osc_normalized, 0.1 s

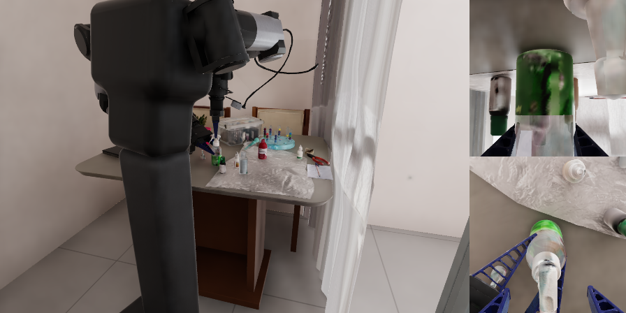R 316 61 138, 2 -3 -100, -76 -65 1, 62. L 317 64 57, 0 -81 -58, 100 0 0, 42. Camera -519 -638 442, 76 55 -35, 59 -81 0

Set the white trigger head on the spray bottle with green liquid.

[0.000, 0.000, 0.000, 0.000, 0.000, 0.000, -0.15, 0.000, 0.000, 0.000, 0.000, 0.000, 0.000, 1.00]
